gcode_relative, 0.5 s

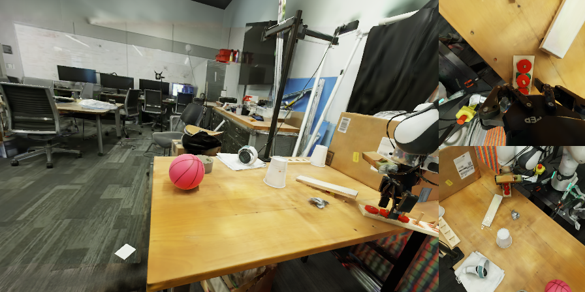R 399 -174 29, 0 0 -100, 80 -60 0, 58. Camera 91 535 330, 91 -30 -29, -28 -95 13

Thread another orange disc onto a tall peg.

G91 G1 X-0.2 Y-0.6 Z0.7 A-0.1 B-0.1 C0.3 S17.7
